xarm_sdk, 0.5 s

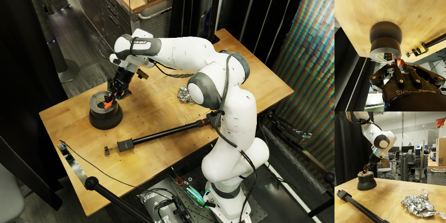R 532 275 147, -24 63 -74, -94 -35 0, 16. Camera -265 427 1210, 49 -27 -83, -47 -88 0
arm.set_servo_cartesian([531.9, 274.7, 147.4, -180.0, 42.5, -69.4])
arm.set_gripper_position(157)

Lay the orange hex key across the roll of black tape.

arm.set_servo_cartesian([531.0, 271.2, 133.5, -173.3, 43.5, -65.2])
arm.set_gripper_position(0)
